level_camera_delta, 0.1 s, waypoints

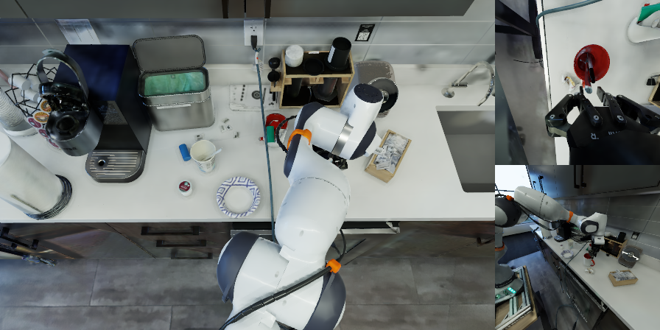R 277 921 475, -1 100 -2, -3 2 100, 39. Camera 1061, 0 89 45, 100 0 0

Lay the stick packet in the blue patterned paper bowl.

R499501497501499500501
